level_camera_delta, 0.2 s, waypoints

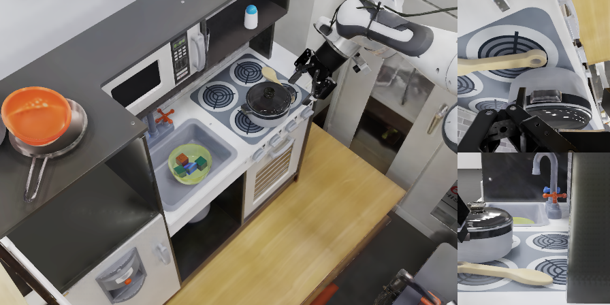R 189 971 865, -56 79 -24, 36 -2 -93, 81. Camera 1031, 0 82 57, 100 0 0

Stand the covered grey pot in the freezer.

R495507503502502501501
